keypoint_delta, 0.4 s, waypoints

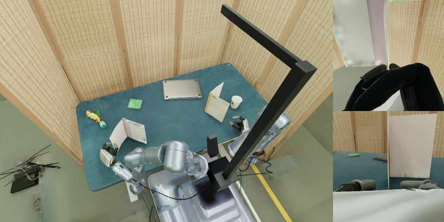R 449 1092 755, -76 -1 65, 65 2 76, 36, tips -10 93 117, -29 127 145, -33 74 91, -46 79 77, -59 77 63. L -308 1053 557, 33 -10 94, -94 -1 33, 4, tips 3 109 96, 25 116 126, 34 86 85, 42 90 61, 54 91 47. Camera 1172, 0 80 61, 100 -1 0

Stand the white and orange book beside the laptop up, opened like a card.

R500500500495500495504500506t500500499i500499500 L501501497473504510524503493t501499502i500503501
